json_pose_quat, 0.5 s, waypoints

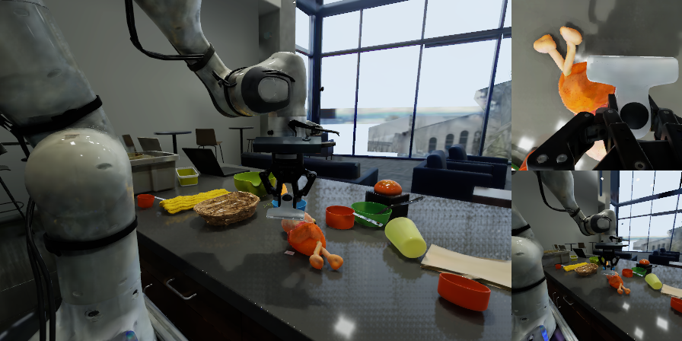R 382 -95 122, 0 0 -100, -46 89 0, 32. Camera -112 -431 337, 73 65 -20, 66 -75 -2
{"arm": {"position": [0.382, -0.095, 0.122], "rotation": [0.001, -0.236, 0.972, -0.001], "gripper": 0.032}}

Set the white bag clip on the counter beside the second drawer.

{"arm": {"position": [0.391, 0.002, 0.108], "rotation": [0.000, -0.234, 0.972, 0.000], "gripper": 0.000}}
